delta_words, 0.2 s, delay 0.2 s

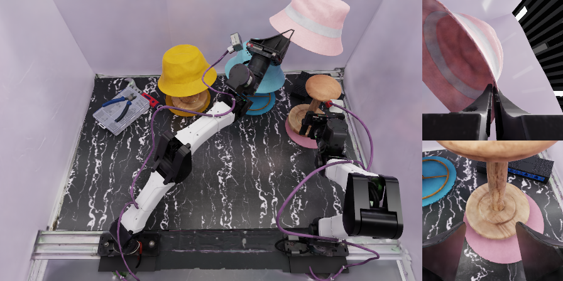R 361 832 561, 9 27 96, 99 4 -11, 70. L 205 514 643, 45 -54 71, -34 -84 -43, 0. Camera 958, -2 86 50, 100 2 0

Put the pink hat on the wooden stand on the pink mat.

R right 5 down 9 away 12 tipaway 3 tipright 2 close 1 L close 1
